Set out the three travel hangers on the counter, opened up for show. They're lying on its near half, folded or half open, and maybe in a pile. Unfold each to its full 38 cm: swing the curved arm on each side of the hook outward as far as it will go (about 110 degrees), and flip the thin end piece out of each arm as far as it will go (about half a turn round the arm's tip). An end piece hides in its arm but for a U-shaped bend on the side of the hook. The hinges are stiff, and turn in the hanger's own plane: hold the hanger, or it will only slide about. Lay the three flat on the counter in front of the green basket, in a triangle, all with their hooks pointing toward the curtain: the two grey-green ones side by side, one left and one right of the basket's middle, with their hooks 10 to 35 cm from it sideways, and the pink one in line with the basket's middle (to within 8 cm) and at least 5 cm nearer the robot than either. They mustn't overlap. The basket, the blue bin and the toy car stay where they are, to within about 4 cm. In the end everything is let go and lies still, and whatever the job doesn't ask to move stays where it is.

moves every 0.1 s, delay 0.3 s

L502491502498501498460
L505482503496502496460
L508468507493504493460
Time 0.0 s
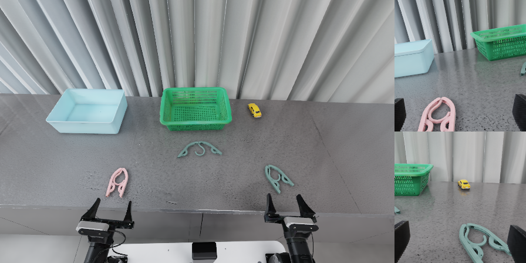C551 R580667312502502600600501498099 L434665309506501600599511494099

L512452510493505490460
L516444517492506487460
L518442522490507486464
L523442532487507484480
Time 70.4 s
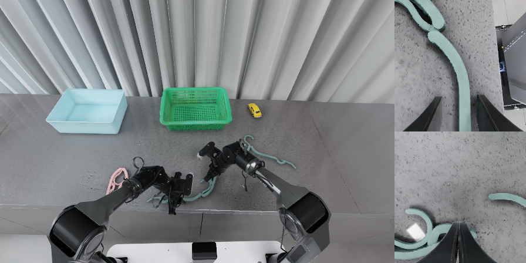C551 R521689347479596517567501575000 L492696320543590498492501400029

L503499498499499498493
L502499498500499499485
L502499499500499499488
L501499499500500500492
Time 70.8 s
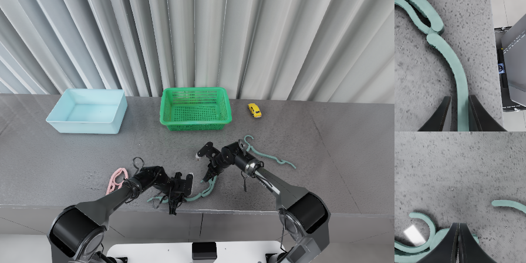C551 R520689347477596519564500577000 L492696319544590498493501400013

L501499499500500500492
L500499499500500500492
hold
R497500503
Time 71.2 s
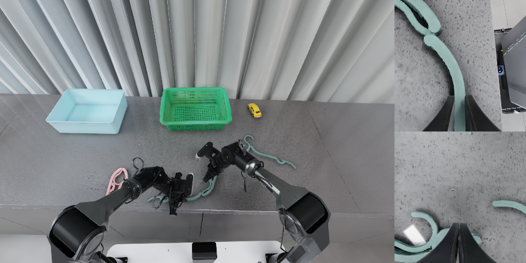C551 R520689347477596518564500577000 L493696319545589498493501400009

R494500505
R492503508
R491507510
R494511508
R497514506
R498514504 L500497500
R499515502 L500495500
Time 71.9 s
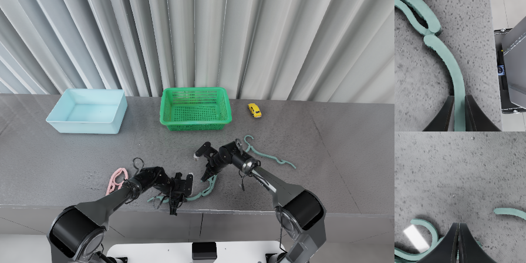C551 R518691348478596518563500577000 L493696319545589498493501400009

R509513498 L500495501500497500492
R519510494 L500495502501496500492
R528506491 L500495503501493500492
R534504487 L499496504501492500492
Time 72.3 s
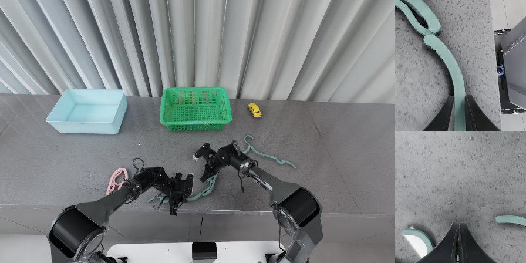C551 R517695349477596519564500577000 L493696319545589498494500400009

R535504481 L499497506501489500492
R533504475 L499497509502488500492
R527504469 L499497512503487500492
R522505464 L499496514503486500492
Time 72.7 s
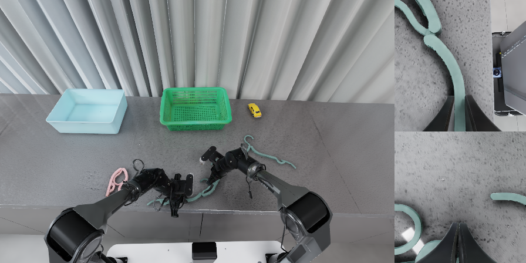C551 R524696346476595520564500577000 L493695318544590499501498400009

R512505462 L499496516503486500492
R505504463 L499495517503486499492
R496504469 L499495517503487499492
R491504474 L499495518504488499492
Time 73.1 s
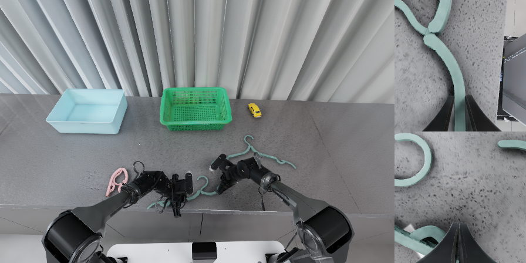C551 R533696336477595520564499577000 L493695319543590504514498401009

R489503482 L500495518504490499492
R489503487 L500495517504491499492
R493503493 L500495515504494499492
R496502495 L500495514504495499492
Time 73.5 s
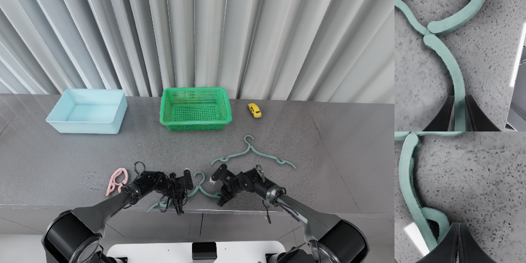C551 R531696326476595519563500578000 L493695322542590510527498404009

R502493504 L501495514504495499492
R507484513 L501495514504495498492
R497482512 L501496514504495498492
R487485508 L500497513504497499492
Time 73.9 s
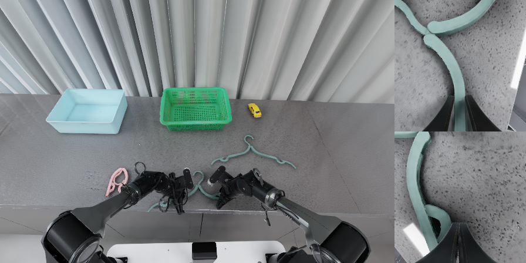C551 R530696325477595521564499577000 L492695322541590511529498404009

R480495503 L500499509503499500492
R477503501497501498500 L501500506
R486507501497501498500 L500500505
R495507501497501497500 L500500505
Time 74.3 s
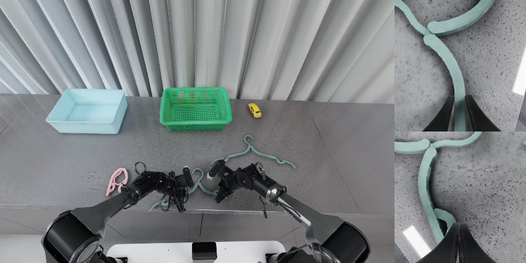C551 R528689328475594521563499577000 L493695324542590514533499406009

R500505502498500497500 L500499505
R501505502499500497500 L500499505
R502505502 L500499504
R502505502 L500499504
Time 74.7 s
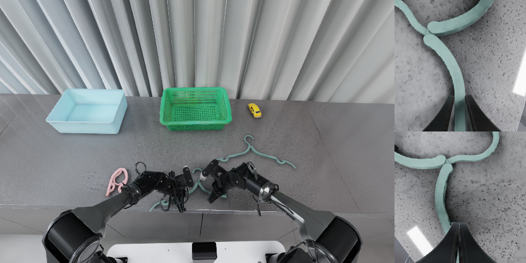C551 R522689328475595520564501577000 L493695325542590514534499406009

R502504501 L500498503
R501502500 L500499502
hold
hold
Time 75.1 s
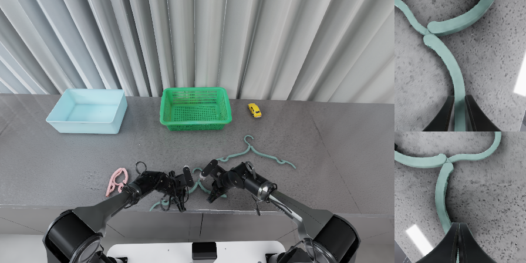C551 R523690328476595520564500577000 L493695325542590515534500406009

hold
hold
R500506500 L500501500
R500511499 L500502500
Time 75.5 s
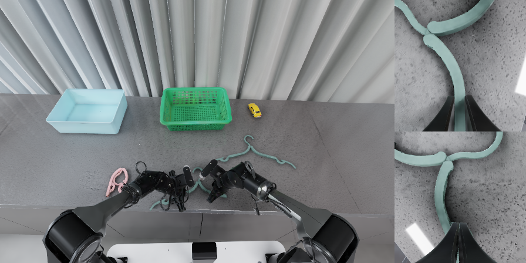C551 R523690328477595519564500577000 L493695325542590515533501406009

R500515500
R500517500
R507522493496500498500
R513527485492500494500
R513526484492499494500
R513524485492500494500
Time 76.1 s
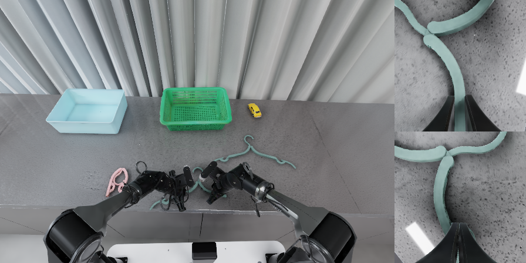C551 R523693328477596519564500577000 L493696326542590516533501405009

R515523489493500494500
R518523493493500494500
R522523496493500494500
R525524499492500494500
R530524500492500494500
R531522500493499495500
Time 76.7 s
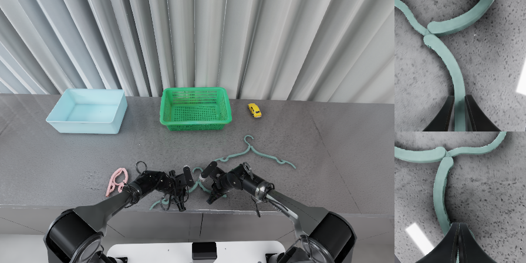C551 R523694328477595519564500577000 L493696326542590516533501405009

R530521493492499495500
R530521490492499496500
R530521486492499495500
R530520483492499495500
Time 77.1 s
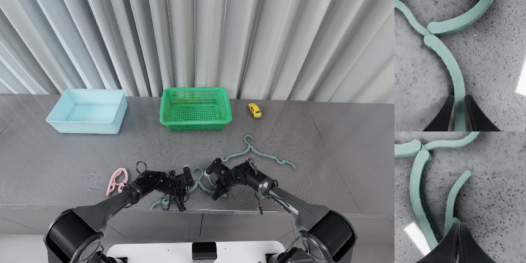C551 R528694332477596519564500577000 L493696326542590516533501406009

R518508491496499498500
R507495500501500501500
R501486499
R497478498
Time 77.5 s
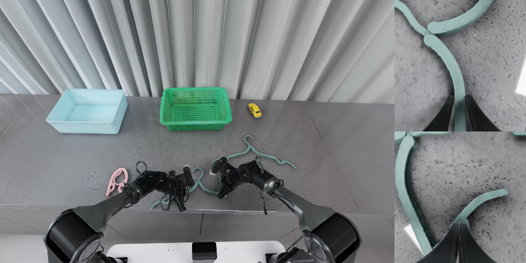C551 R533694333477596519564501577000 L493696326542590516533501406009

R483478502
R469484505
R463494508
R463503508
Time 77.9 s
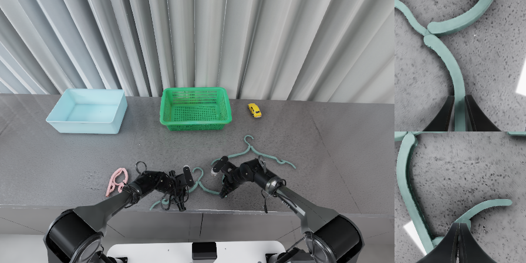C551 R533691333477596518563500577000 L493696326542589516533501406009

R478512506
R490517503
R497518503
R499519502
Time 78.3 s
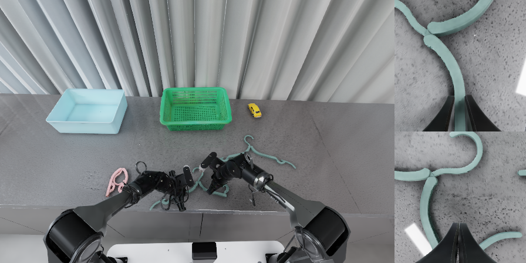C551 R522689335477596518564500577000 L493696326542589516533501406009

R510513506501502501500
R520506510500504500500
R528501512499507499500
R531500511498508499500
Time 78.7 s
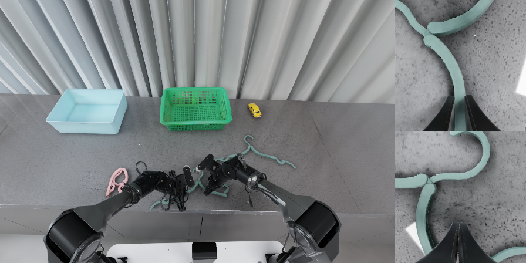C551 R521695336478596518564500577000 L493696326542589516533501406009

R535500504497509498500
R538501499496509498500
R541502490496509497500
R543502483495510497500
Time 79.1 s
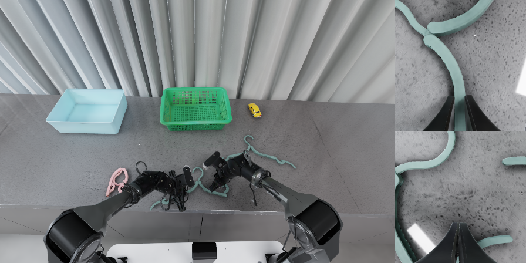C551 R528696340480596518570501572000 L493696326542589516533501406009

R540503475495510497500
R536504470495511497500
R529505465495511497500
R524505462494511497500
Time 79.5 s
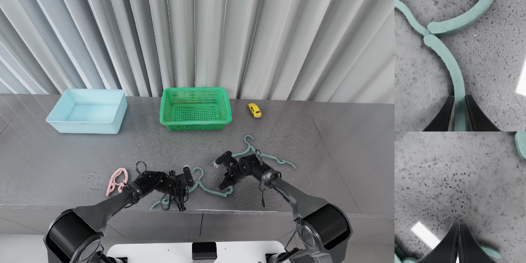C551 R540696338484597517577501564000 L493696326542589516533501406009

R517506460494510496500
R512507459494510496500
R505507461494509497500
R501507464494508497500
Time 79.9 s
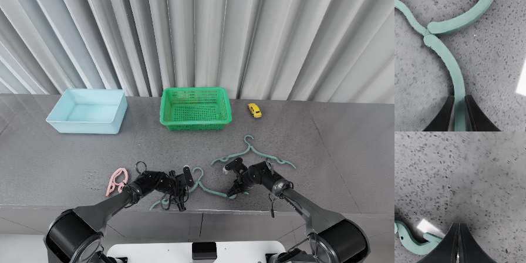C551 R548696329488598516584501555000 L493696326542589516533501406009

R502507474494505498500
R504507482495502498500
R504507485495500498500
R504507486495500498500
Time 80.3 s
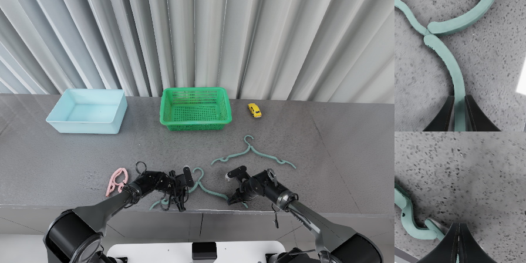C551 R548696321491598515589501546000 L493696325542590515532501405009

R504508486495500498500 L501500502
R504508487495500498500 L501500502
R504507488495500498500 L500500502
R503506489495500498500 L500500503
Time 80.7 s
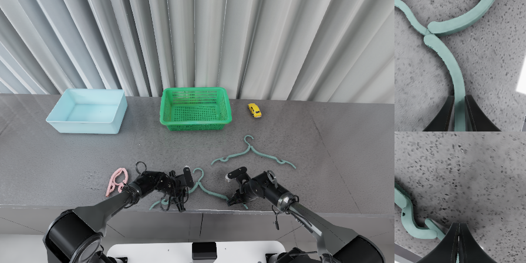C551 R548696320492598516589500545000 L493696325542590515531501405009

R503506490496500498500 L500500503
R503506491496500498500 L500500502
R503505492496500498500 L500500502
R503505492496500498500 L500500503
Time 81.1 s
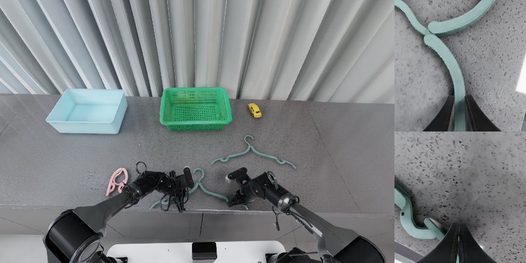C551 R548696319492599515589500545000 L493696325542590515531501405009

R503505492496500499500 L500500503
R505498496496500499500 L500500502
R508490500496500499500 L500500502
R511482504496500499500 L500500502
R510474511 L500500502
R511470528505507505500 L500487502
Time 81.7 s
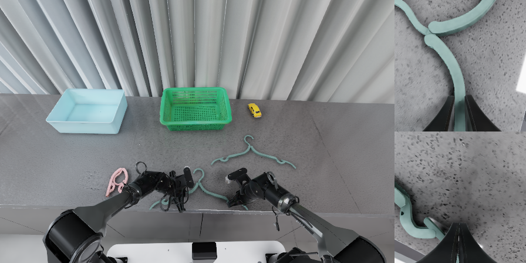C551 R549696318493599514589500545000 L493696325542590515531501405009

R512468545511515509500 L500476499501503500492
R512471554516520512500 L491469502502506501492
R510474555517522514500 L480465506502507501492
R505482543514516511500 L467472514502507501492
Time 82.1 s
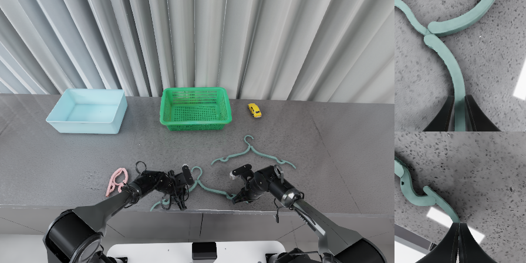C551 R553690320493599509591502542000 L493695327542589517538499408009

R502486532511509507500 L458481518502508502492
R500489524509504503500 L448486524503509502492
R500490521508502502500 L443487527502509500492
R500489521508502502500 L438488532501509500492
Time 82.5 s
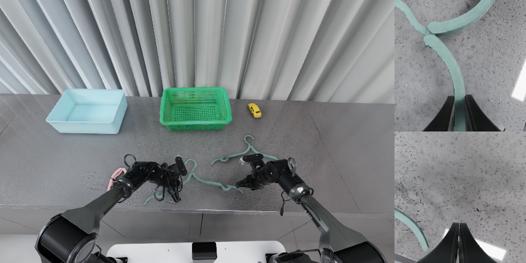C551 R556686329486597519597509524000 L485687332541589517541499409009

R500489521508502502500 L435489533500509499492
R500491517507502502500 L433490534500509499492
R499495510505501501500 L434492533500509499492
R500498505 L439494531503509498492
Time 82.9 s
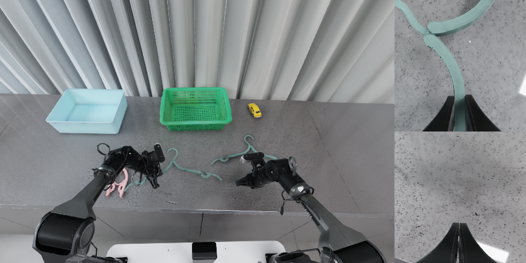C551 R556685332485597522597510523000 L463684345540590519541501409009

R500498502 L443495528506508498492
R500499501 L452496523508508498492
L461494520509508498492
L476492513507508498492
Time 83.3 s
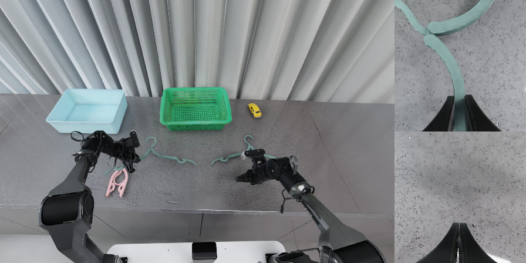C551 R556684335484595526597510522000 L438685360539589521543502410009

L489490508506509498492
L502496501502510498492
L509502496499510497492
L513508494497510497492
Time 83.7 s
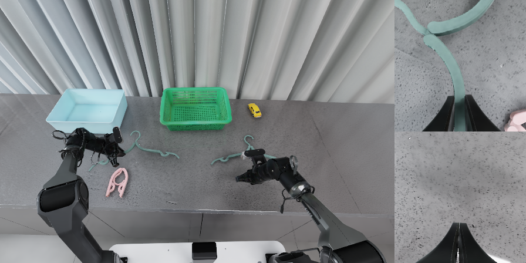C551 R556684335484595527597510522000 L421687369538588528546509411009

L513510493496511497492
L513506493497511497492
L514502493498511498492
L514497492499511498492
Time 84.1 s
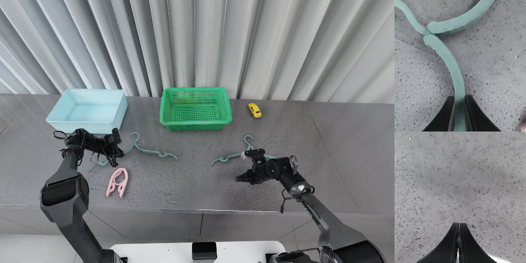C551 R556684335484595527597510522000 L419693370539589525545505411009

L514499492499510498492
L514498491499510498492
L514498491499510498492
L514498491499510498492
